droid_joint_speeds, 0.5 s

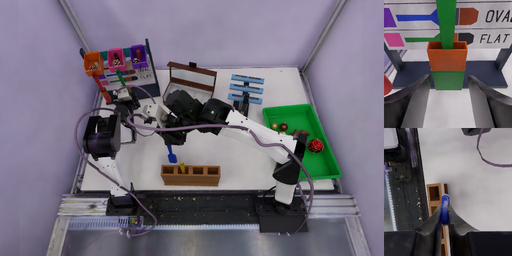R joints 64 106 116 -56 -15 -12, 171 134 289, 3 72 -69, 99 -11 -7, 7. L joints 4 113 40 76 -6 0, 494 358 132, 98 18 4, 18 -98 0, 55. Camera -157 29 973, 48 2 -88, 0 -100 -3

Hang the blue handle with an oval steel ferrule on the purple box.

[-0.33, 0.12, -0.02, 0.10, -0.29, 0.09, 1.00, -0.02, -0.12, -0.22, 0.08, -0.04, 0.00, 0.37]
